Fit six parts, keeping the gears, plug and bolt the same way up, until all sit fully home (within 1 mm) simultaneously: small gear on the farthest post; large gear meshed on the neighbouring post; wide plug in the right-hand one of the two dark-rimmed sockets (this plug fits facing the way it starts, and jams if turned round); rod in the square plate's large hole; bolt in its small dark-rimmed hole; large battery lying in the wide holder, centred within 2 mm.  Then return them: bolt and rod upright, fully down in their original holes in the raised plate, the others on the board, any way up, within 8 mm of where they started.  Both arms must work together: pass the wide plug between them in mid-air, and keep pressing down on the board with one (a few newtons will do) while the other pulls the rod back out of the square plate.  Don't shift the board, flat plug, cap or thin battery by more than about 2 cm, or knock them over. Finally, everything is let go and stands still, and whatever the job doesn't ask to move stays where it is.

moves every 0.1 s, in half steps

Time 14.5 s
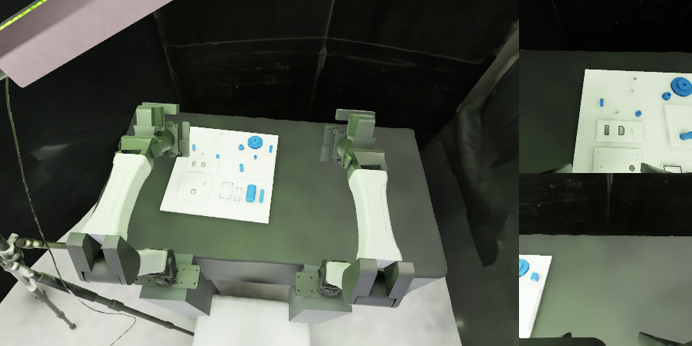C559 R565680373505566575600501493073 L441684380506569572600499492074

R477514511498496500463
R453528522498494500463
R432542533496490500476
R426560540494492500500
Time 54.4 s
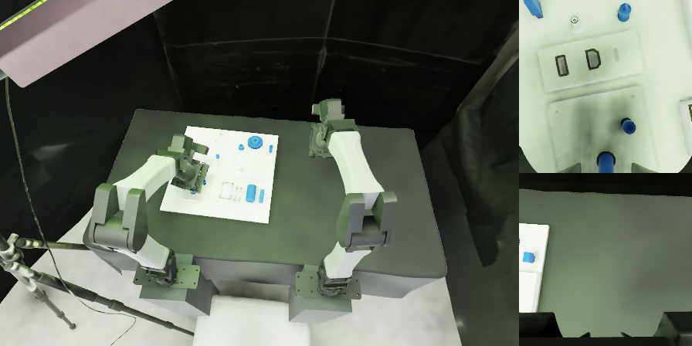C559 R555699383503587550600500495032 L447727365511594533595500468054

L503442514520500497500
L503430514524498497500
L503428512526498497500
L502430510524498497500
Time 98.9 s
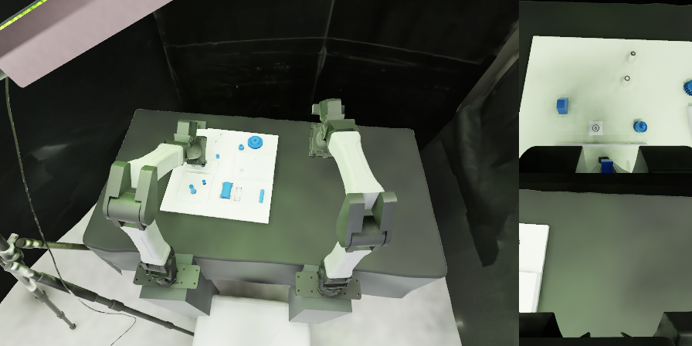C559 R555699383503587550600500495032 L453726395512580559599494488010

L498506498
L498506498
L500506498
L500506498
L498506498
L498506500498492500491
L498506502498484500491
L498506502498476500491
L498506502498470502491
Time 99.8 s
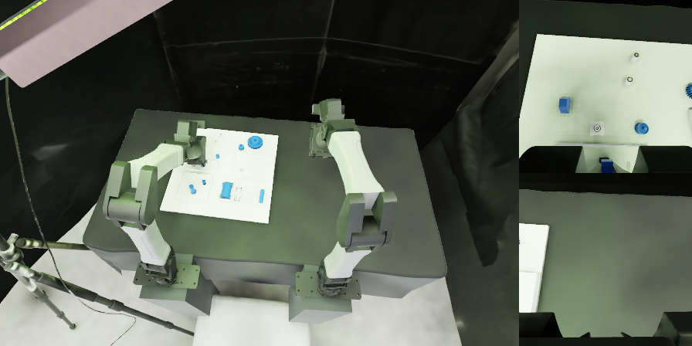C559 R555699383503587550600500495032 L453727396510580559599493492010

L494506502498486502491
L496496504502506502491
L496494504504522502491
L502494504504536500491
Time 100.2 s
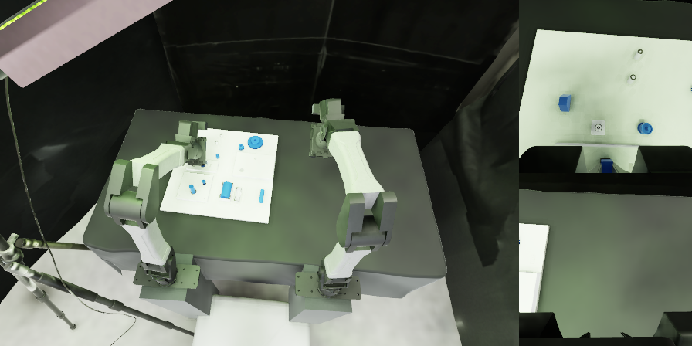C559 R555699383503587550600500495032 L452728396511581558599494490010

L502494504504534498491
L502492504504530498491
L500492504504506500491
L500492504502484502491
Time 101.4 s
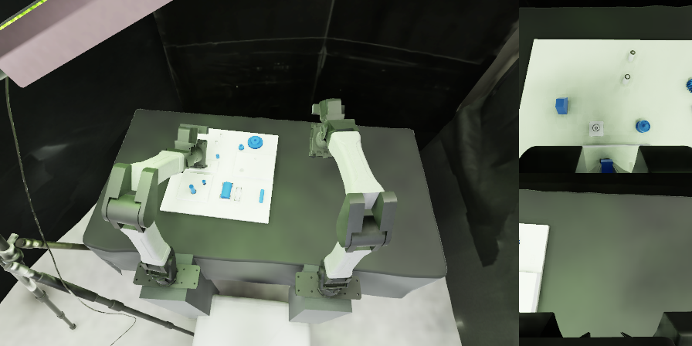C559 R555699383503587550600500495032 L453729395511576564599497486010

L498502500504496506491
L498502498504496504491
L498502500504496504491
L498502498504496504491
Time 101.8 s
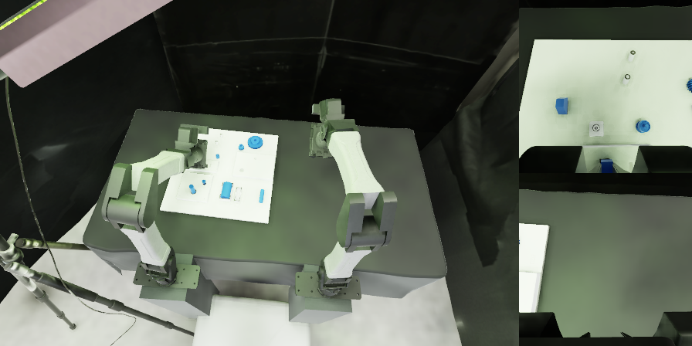C559 R555699383503587550600500495032 L453729395511575565599497486010

L498502498504496504491
L498502500504496504491
L498502498504496504491
L498502498504496504491
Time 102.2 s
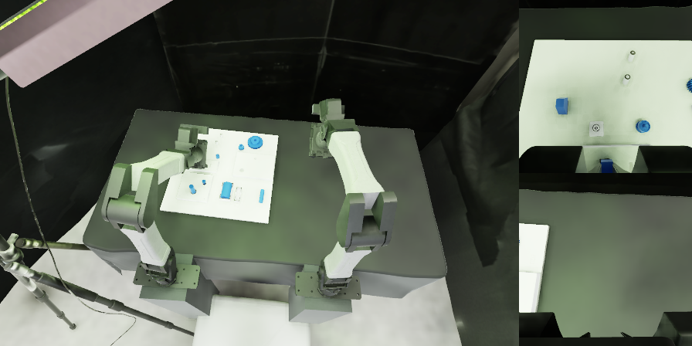C559 R555699383503587550600500495032 L453729395511575565599497486010

L498502498502496504491
L498502498502496504491
L498502500502496504491
L498500500502496504540
L498496500502496504540
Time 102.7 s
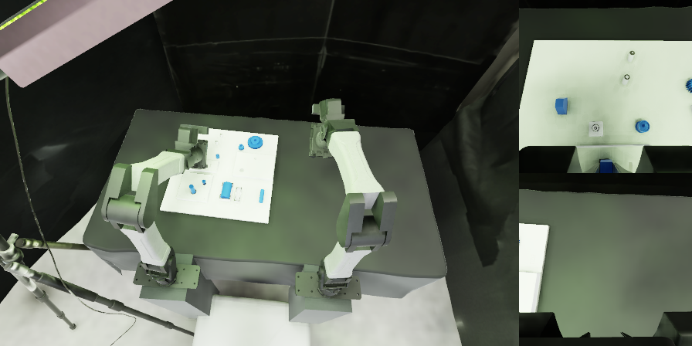C559 R555699383503587550600500495032 L453729395512575565599497486026

L498496498502496506539
L492498498502494506517
L486480503506494506500
L486464505512494503500
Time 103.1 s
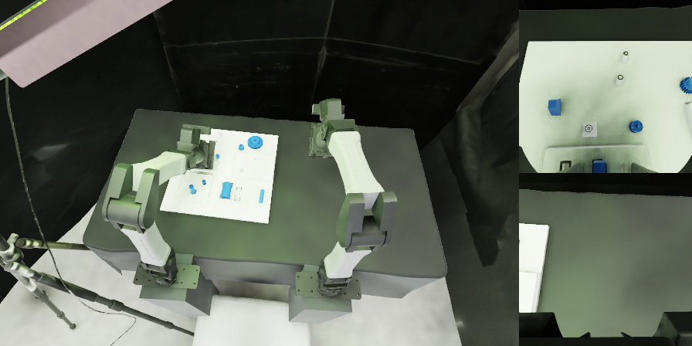C559 R555699383503587550600500495032 L455729395512575565599497485054

L488446507516494503500
L490430508520494501500
L505420514508500500500
L521416517494504498500
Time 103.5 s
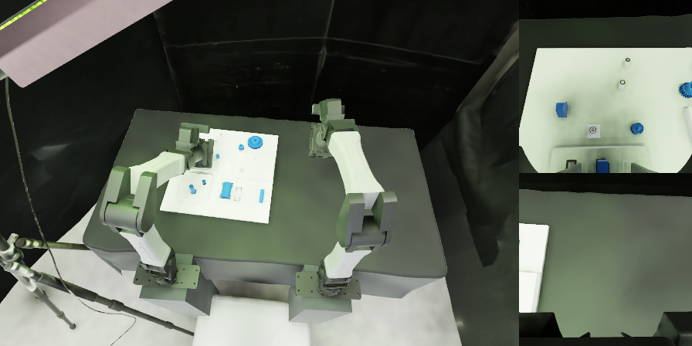C559 R555699383503587550600500495032 L454725396510574567599498486054

L547428528490508499500
L570448537492510498500
L585484526490510501500
L564504503486508501500
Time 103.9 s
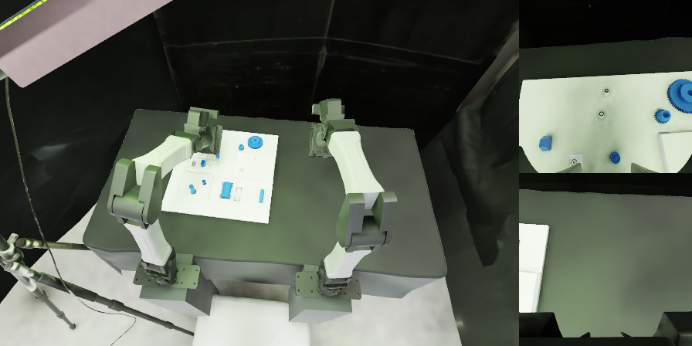C559 R555699383503587550600500495032 L464718404515574566598498480054

L558498507488504503500
L557480523494502500500
L572468542500502500500
L560470531
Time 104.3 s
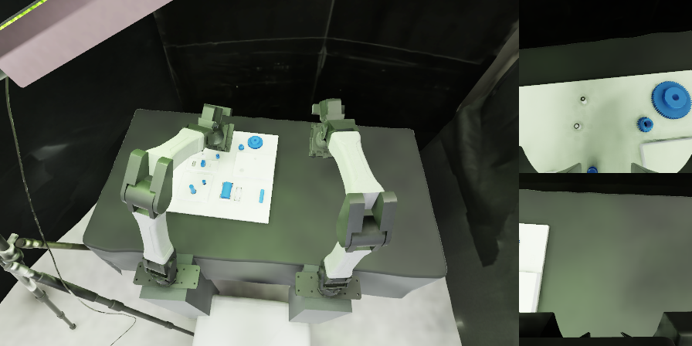C559 R555699383503587550600500495032 L473719408516577562597499476054

L565474525498502500500
L563480525496502502500
L574478536496502502500
L557480521
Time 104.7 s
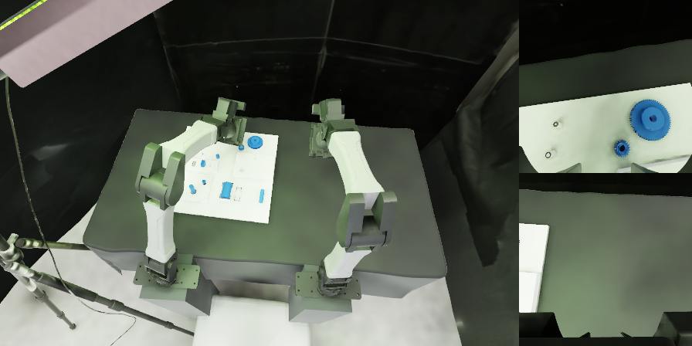C559 R555699383503587550600500495032 L483719414518577561596499473054

L559480519496502500500
L561482521496502502500
L559480527496502502500
L563484521496504502500
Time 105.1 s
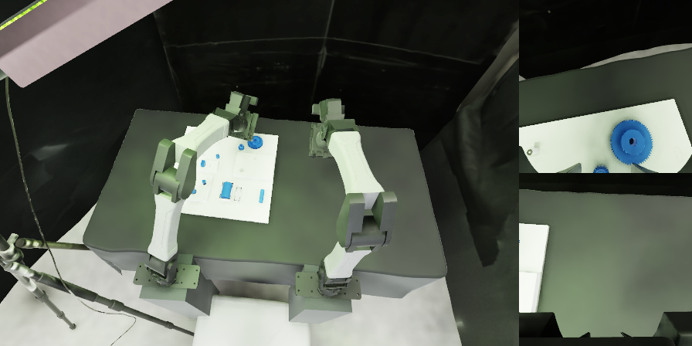C559 R555699383503587550600500495032 L492718420520577560595500470054

L557486511494504502500
L547488510
L530488502
L518498495
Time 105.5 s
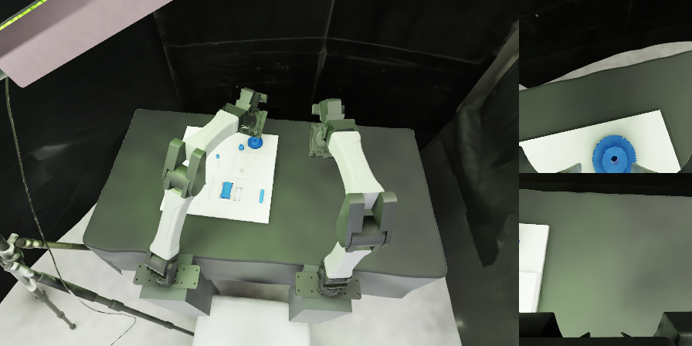C559 R555699383503587550600500495032 L499719423521578559594500467054

L512502493
L512504497
L516506497
L518502499
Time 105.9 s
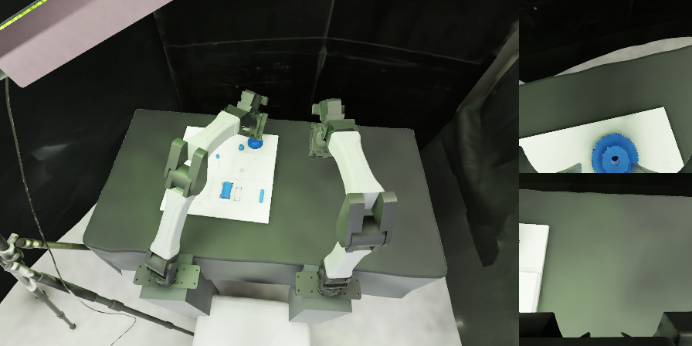C559 R555699383503587550600500495032 L499722423519580557595500467054

L520500501502500498500
L520500503
L520498505
L520494505
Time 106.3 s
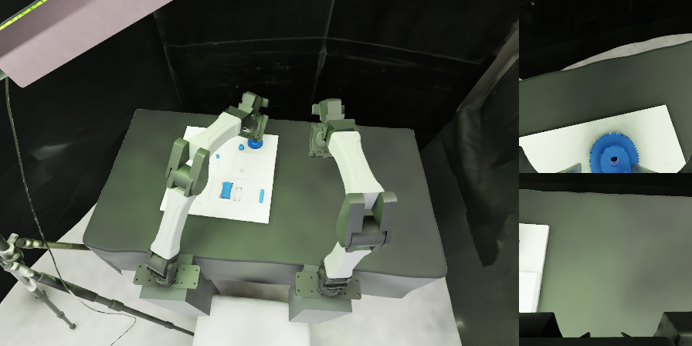C559 R555699383503587550600500495032 L499725422519581556595500467054

L518488505506500496500
L518486505506500496500
L518486505506500496500
L518486503
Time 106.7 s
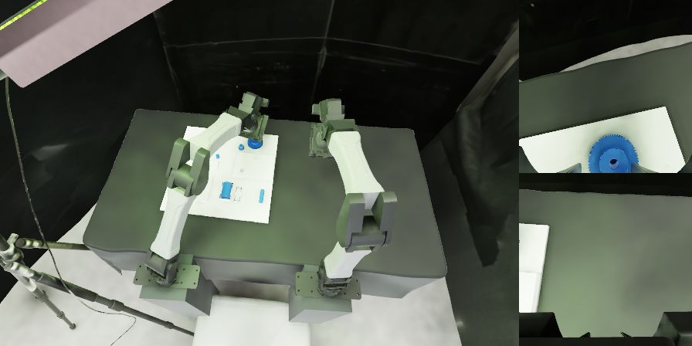C559 R555699383503587550600500495032 L500725423519580557594500467054

L516488501
L512488501
L504490504
L498490504
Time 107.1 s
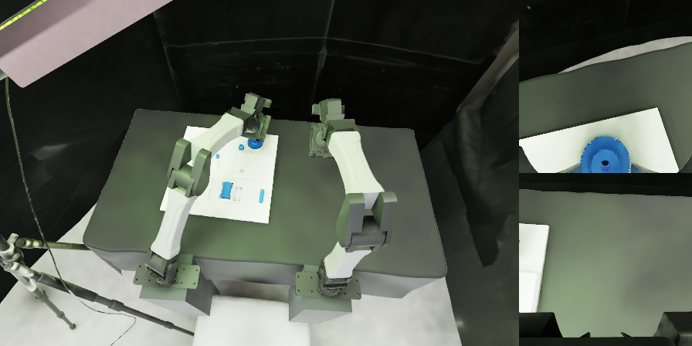C559 R555699383503587550600500495032 L502724422521580557594500467054

L496490504
L496492504
L496492504
L496492504
L498492504
L498492502
L500492502
L500492502
L500492502
L500492502
L500494502
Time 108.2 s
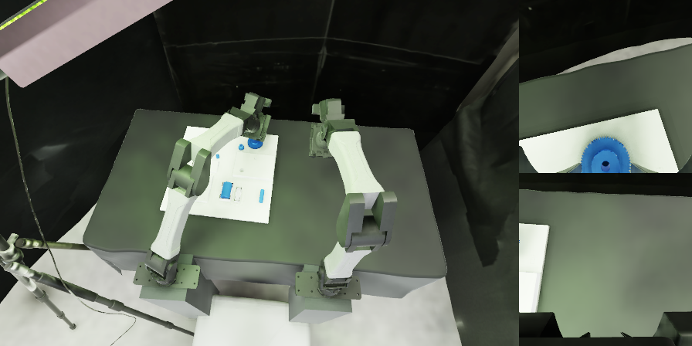C559 R555699383503587550600500495032 L502724423520579558594500467054

L502496500
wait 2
L500504500
L500510500
L500516500
L500522500
L498530498
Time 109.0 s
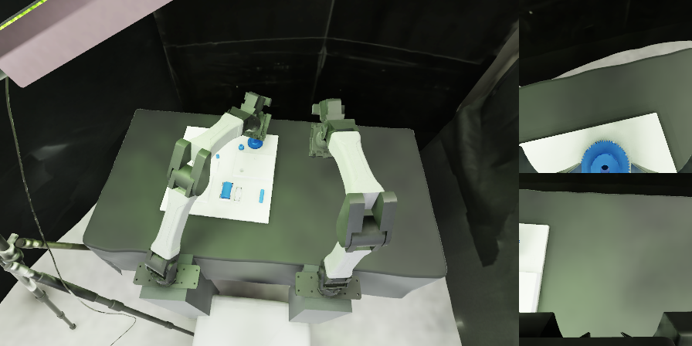C559 R555699383503587550600500495032 L503723424521578559594499467054

L498536494
L496538490494500502500
L495536488494500504500
L494534490494500504500
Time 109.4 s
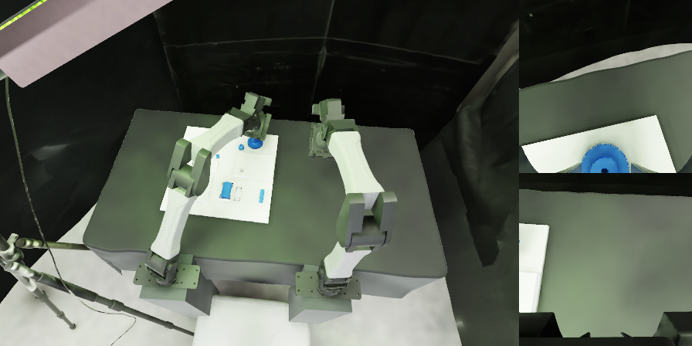C559 R555699383503587550600500495032 L503724424522577560594499467054

L493534488494500504500
L493534488494500504500
L493534488492500504500
L493530488492500504500
L496522492
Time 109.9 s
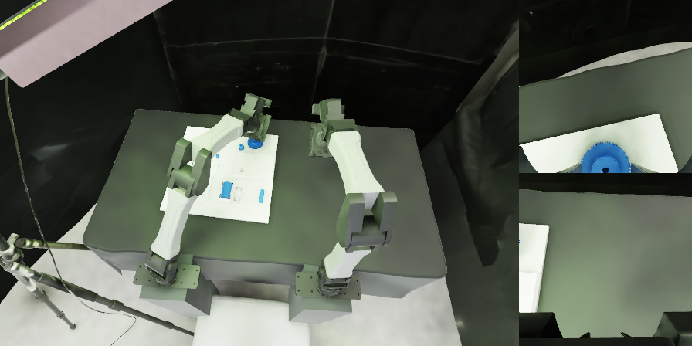C559 R555699383503587550600500495032 L502725424521578559594499467054

L498522492
L496520494
L496518494
L498514494
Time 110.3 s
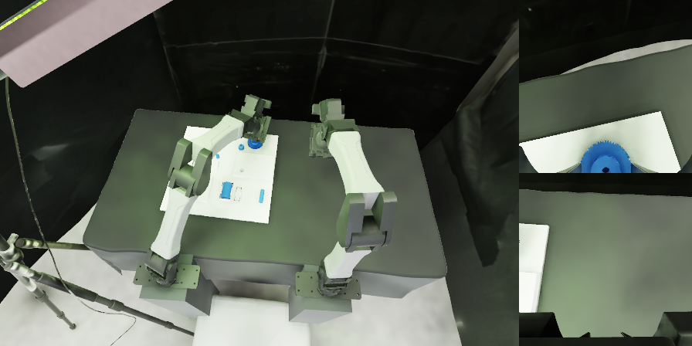C559 R555699383503587550600500495032 L502727423521578558594500467054

L498508496
L498504496
L498502496
hold
hold
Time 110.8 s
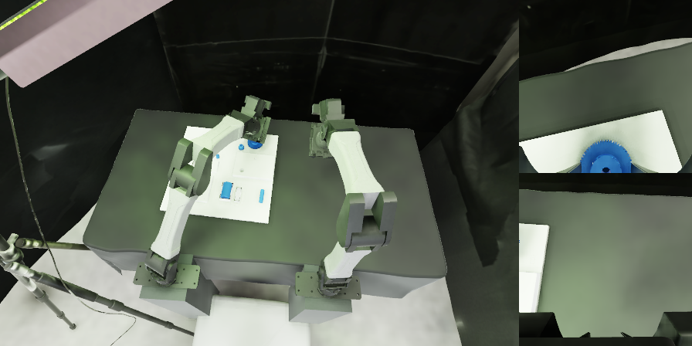C559 R555699383503587550600500495032 L502728423520579558594500467054

hold
hold
hold
hold
